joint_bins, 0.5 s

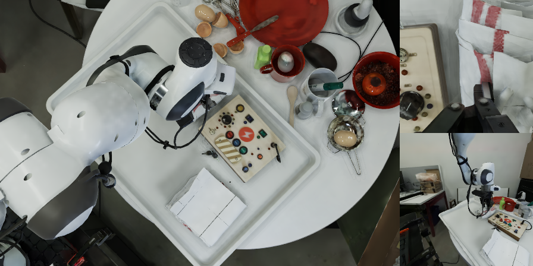R joints -8 50 4 -101 -10 151 15, 641 -33 66, 0 -1 -100, 19 98 -1, 38. Camera 417 -254 1312, 12 12 -99, 70 -72 0

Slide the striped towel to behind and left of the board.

128 128 128 128 128 128 127 0
